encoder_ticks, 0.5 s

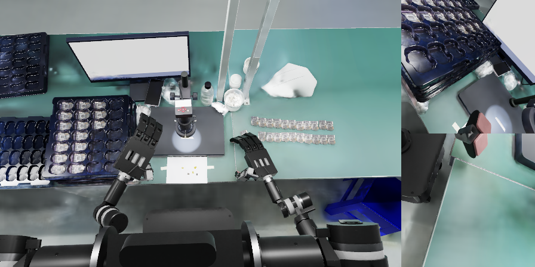R joints 98 -68 -117 -65 14 -16 25, 405 -273 26, 26 93 -25, 73 -36 -58, 117, tips -37 85 166, 68 209 226, 65 237 201, 73 256 168. L joints 94 104 107 107 149 21 73, 425 165 262, 23 -68 -70, -96 -29 -4, 118, tips -31 -92 165, 54 -217 211, 51 -244 186, 49 -262 153. Camera 60 -48 1466, 34 -2 -94, -4 -100 1
3160,1274,721,1305,2212,1865,2328,117,-37,85,166,68,209,226,65,237,201,73,256,168,3122,3226,3260,3262,3742,2290,2880,118,-31,-92,165,54,-217,211,51,-244,186,49,-262,153

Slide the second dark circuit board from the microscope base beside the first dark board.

3147,1268,732,1300,2212,1863,2319,117,-37,85,167,68,209,226,65,237,201,72,256,168,3122,3226,3260,3262,3742,2290,2880,117,-31,-92,165,54,-217,211,51,-244,186,49,-262,153
